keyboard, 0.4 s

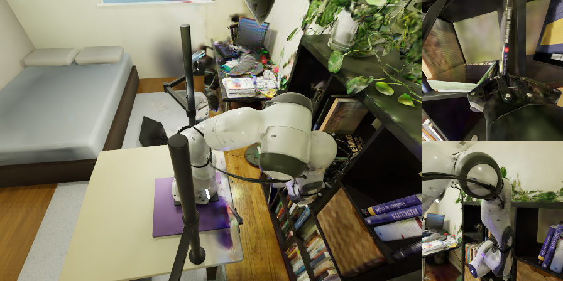R 599 777 573, 98 0 18, 18 16 -97, 18. Camera 1156, 0 72 69, 100 0 0

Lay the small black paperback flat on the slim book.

> f1 s1 x18
